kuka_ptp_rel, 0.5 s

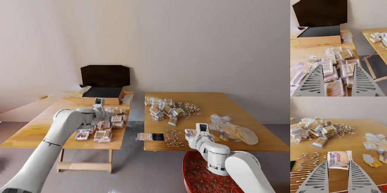R joints -64 -20 -4 -133 45 -57 -44, 550 -262 67, 80 -14 -59, -14 -99 6, 64. L joints 37 29 5 -111 -47 63 28, 693 295 125, 82 5 -58, 0 -100 -8, 95. Base. Camera 42 27 634, 87 1 -50, 0 -100 0

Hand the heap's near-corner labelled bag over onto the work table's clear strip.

R: PTP_REL {A1 1.02, A2 8.01, A3 2.28, A4 1.38, A5 0.14, A6 -2.54, A7 -5.12}
R: GRIP(47.7)
L: PTP_REL {A1 -3.57, A2 -3.79, A3 -1.36, A4 4.53, A5 -6.79, A6 1.33, A7 10.66}
L: GRIP(96.0)
